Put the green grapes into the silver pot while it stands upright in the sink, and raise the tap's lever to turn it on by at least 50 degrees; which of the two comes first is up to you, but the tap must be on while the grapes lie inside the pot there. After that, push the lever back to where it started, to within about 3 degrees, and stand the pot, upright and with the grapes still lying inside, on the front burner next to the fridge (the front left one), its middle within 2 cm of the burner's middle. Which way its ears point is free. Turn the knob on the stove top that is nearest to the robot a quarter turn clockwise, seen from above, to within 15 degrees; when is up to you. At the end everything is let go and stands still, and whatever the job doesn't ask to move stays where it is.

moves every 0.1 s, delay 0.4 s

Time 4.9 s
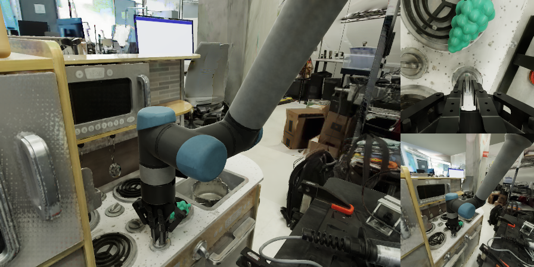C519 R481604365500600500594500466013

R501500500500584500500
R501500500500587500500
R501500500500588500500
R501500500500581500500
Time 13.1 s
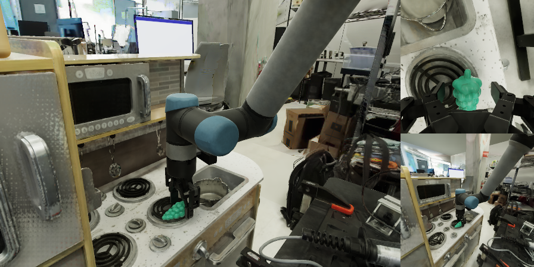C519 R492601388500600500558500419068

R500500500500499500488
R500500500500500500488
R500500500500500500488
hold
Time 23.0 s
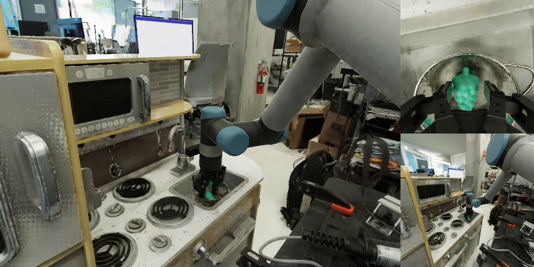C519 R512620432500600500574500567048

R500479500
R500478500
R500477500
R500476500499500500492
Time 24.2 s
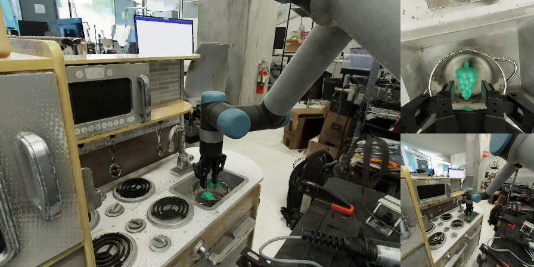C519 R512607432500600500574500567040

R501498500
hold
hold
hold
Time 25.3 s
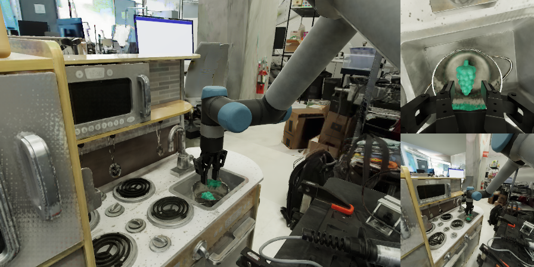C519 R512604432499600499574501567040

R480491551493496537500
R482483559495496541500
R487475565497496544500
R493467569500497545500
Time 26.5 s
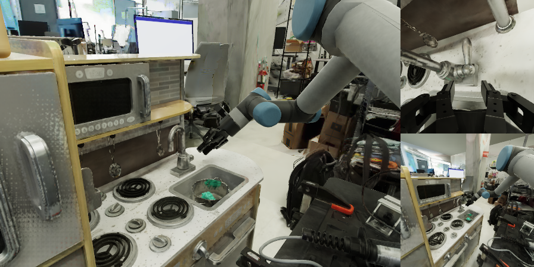C519 R506590465428568491543555571040

R501500504
R500502502
R500503500
R500503500
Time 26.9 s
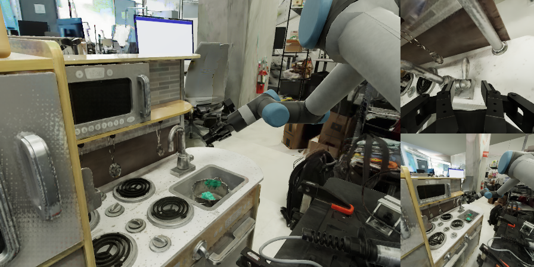C519 R509584472418557494535559573040

R500503500
hold
hold
hold
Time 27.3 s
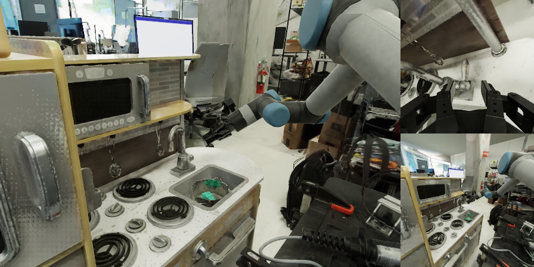C519 R509584473417556494535559573040

hold
hold
R495501499
R489503499
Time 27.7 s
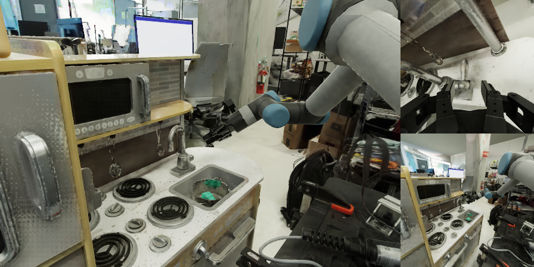C519 R509585473417556494535559573040

R484505499
R480507499
R478508499
R477509499
R477509498
R477510498
R477510498
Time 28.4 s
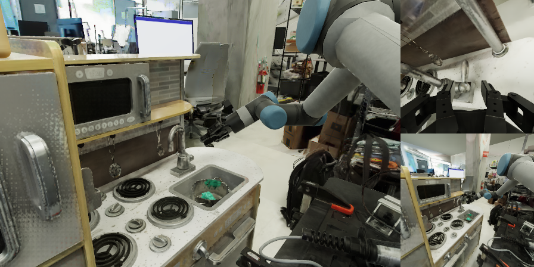C519 R506586473417556494535559573040

R477510498
R477510498
R477510498
R478511498
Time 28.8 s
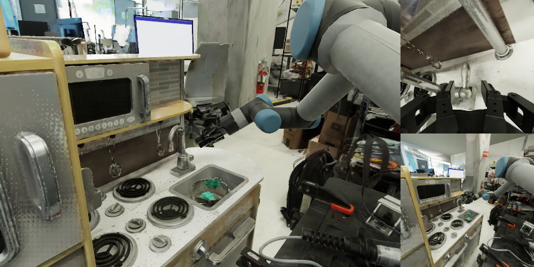C519 R501588473417556494535559573040

R478512498
R478512498
R478513498
R479513498
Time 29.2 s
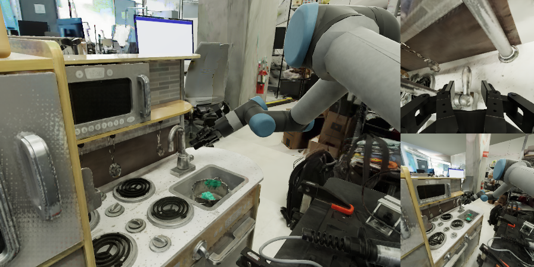C519 R496590473417556494535559573040

R479513498
R481511498
R484509498
R487507498
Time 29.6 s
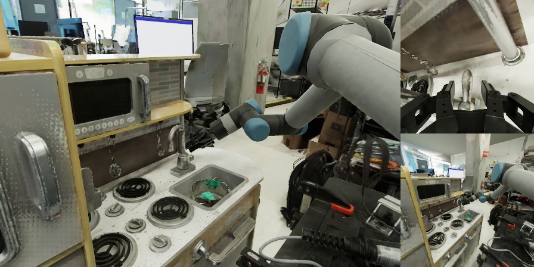C519 R491593472417556494535559573040

R490505498
R492504499500500500491
R494503499500500500491
R495502499500500500491
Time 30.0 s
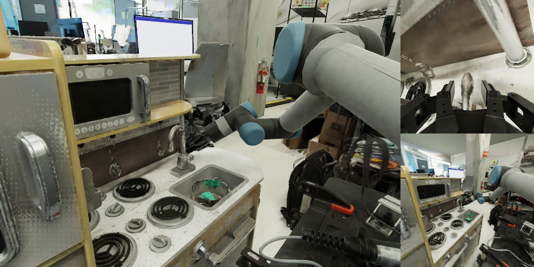C519 R487596472417556494535559573040

R496501499
R497500499500500500489
R498500499500500500491
R498500499500500500491
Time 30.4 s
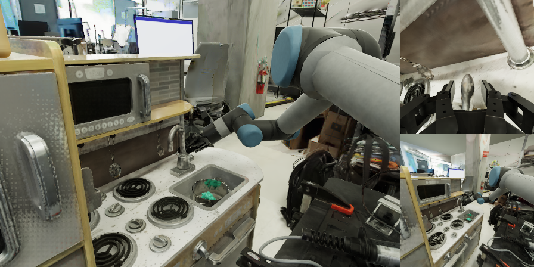C519 R485597472417556494535559573036

R498500499501500500491
R499497498505496500500
R501494498510493501500
R503490496515490501500
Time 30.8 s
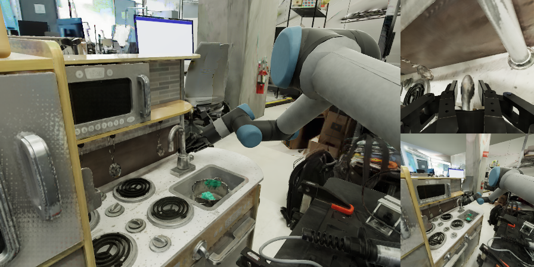C519 R485597472417556494535559573027

R505486495519487502500
R508483494522485502500
R510482493523484502500
R512482492524483502500
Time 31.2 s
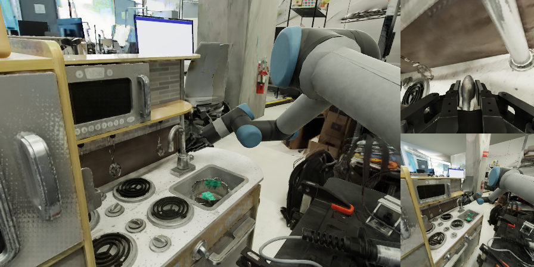C519 R485597472417556494533557576022

R514483491524483502500
R512486492520486502500
R510489493515490501500
R508492495511493501500
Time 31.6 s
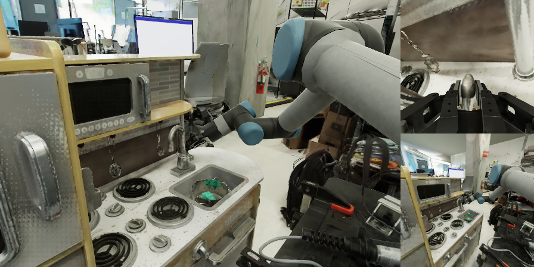C519 R486594471417556494523543588022

R506494496508495501500
R505495497506496501500
R505495497505496501500
R505495497505496501500
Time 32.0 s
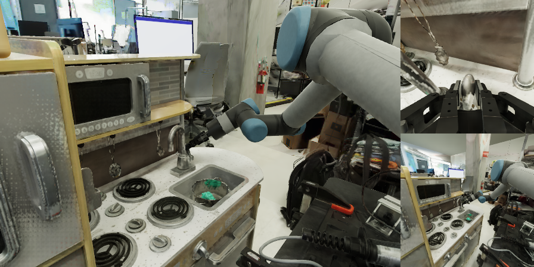C519 R489591469417556494511527596022

R504495497505496500500
R504496497505496500500
R504496497505497500500
R504496497504497500500
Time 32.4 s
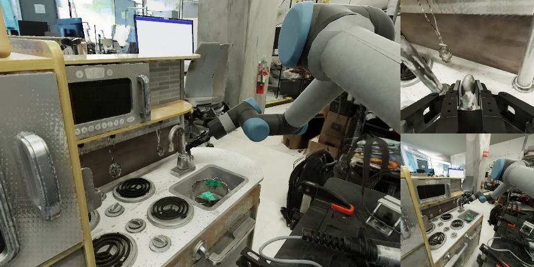C519 R490591468417556494507520598022

R503496498503498501500
R502497498
R502497499
R501497499
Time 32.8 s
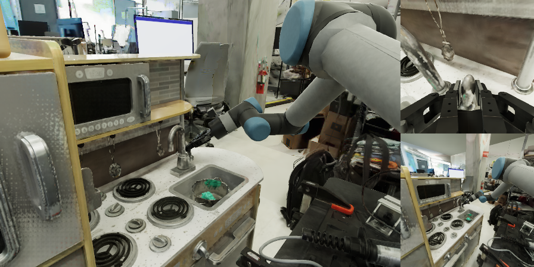C519 R491590467417556494505517599022

R501497499
R501497499
R501497499
R500498500
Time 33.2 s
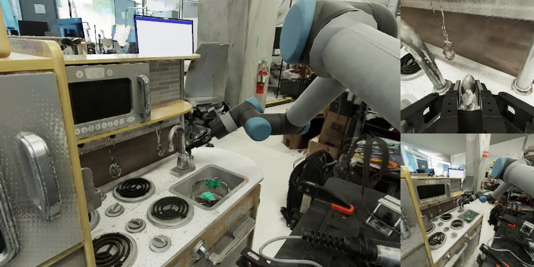C519 R491590467417556494503515599022

hold
hold
hold
R498500502497502499500
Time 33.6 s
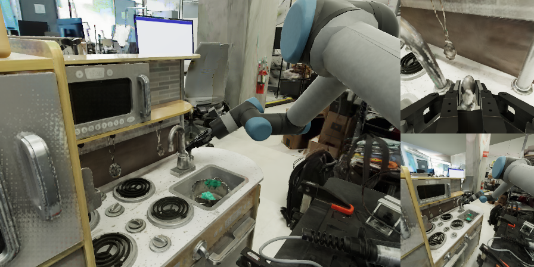C519 R491590467417556494503514599022

R496501503494504499500
R494502505491506499500
R492503506489508499500
R491507507486509498500
R490510507484511498500
R490511507484511498500
R491513507484511498500
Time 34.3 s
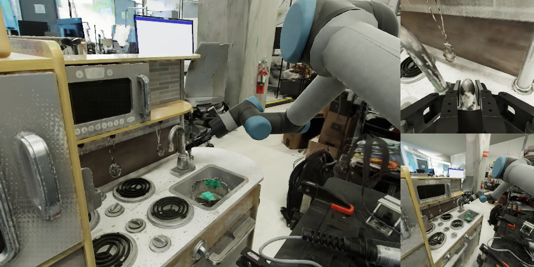C519 R491589467417556494506519598022

R492513506485510498500
R493514505486509499500
R494513504487508499500
R495513504488508499500
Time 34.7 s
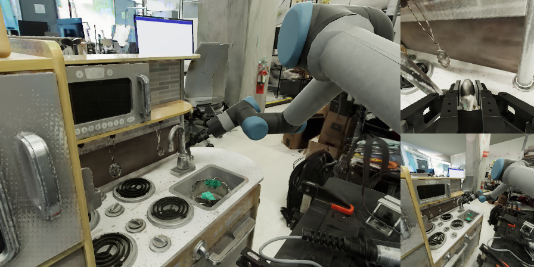C519 R488590469417556494515532594022

R496513503489507499500
R497513503490507499500
R497512502491507499500
R498512502491506499500
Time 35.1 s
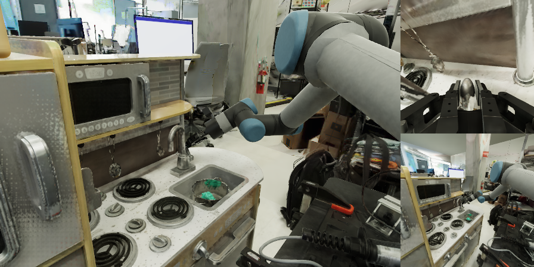C519 R487592470417556494521541589022

R498511502492505499500
R498510502493505499500
R499510502493504499500
R499510501494504499500
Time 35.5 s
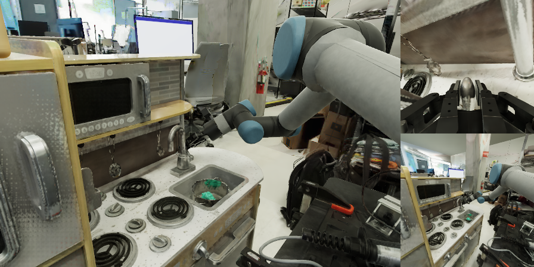C519 R486593471417555494526548584022

R499510501494504499500
R500510501494504499500
R500510501494504499500
R500509501494504499500
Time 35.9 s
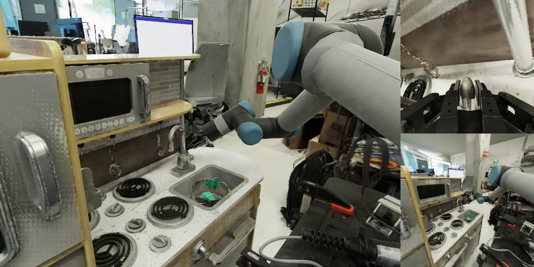C519 R485594471417555494530553579022

R500509501495503499500
R500509501496503499500
R500509501496503499500
R500509501497503499500
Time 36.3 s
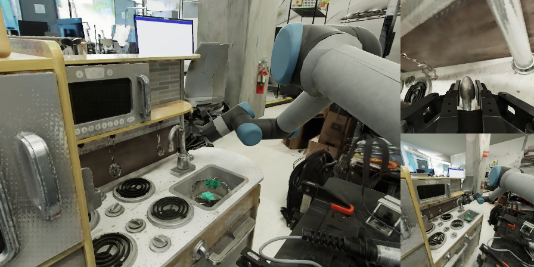C519 R485595472417555494532557576022

R500509501497503499500
R501509501497502499500
R501508501
R501507501
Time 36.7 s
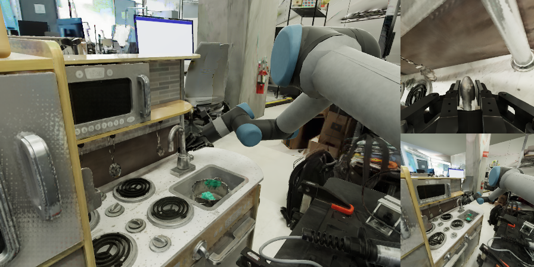C519 R484596472417555494534559573022

R501507501
R501506501
R501506501
R501504500
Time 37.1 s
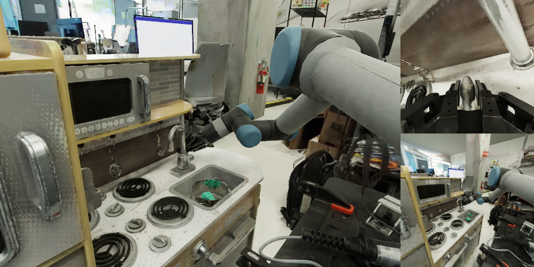C519 R484597472417555494535561571022

R501503500
hold
hold
R501501500500500500510
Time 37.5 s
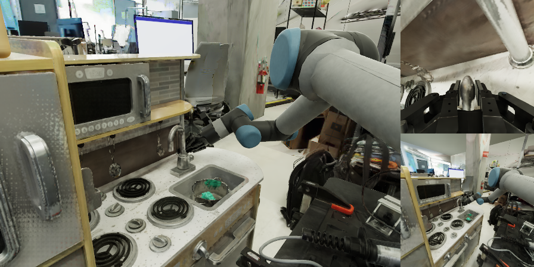C519 R484598472417556494536561570022

R501501500500500500510
R501501500500500500510
R501501500500500500510
R505496501
R509491502
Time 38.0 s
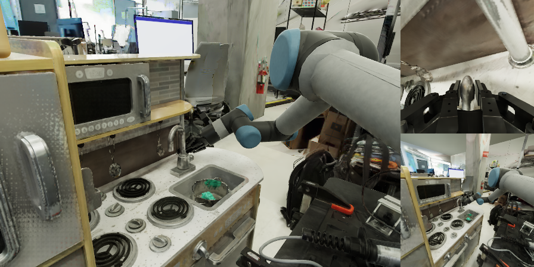C519 R484598472417556494536561570022

R509490502
R511486503
R512484503
R513481504
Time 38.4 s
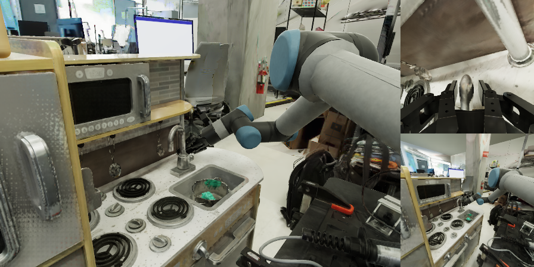C519 R485599472417556494536562570032

R514480505
R515479505
R515478506
R515477506501500500490
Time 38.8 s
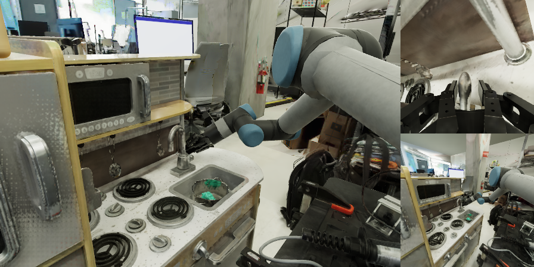C519 R487597472417556493536562570032

R515477506501500500490
R515477506501500500490
R516477506
R516477506
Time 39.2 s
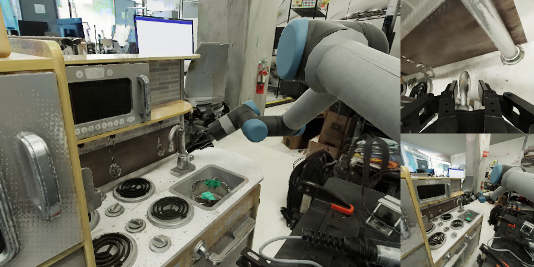C519 R491594473417556493536562570032

R516477507
R515477507
R515477507
R511481505
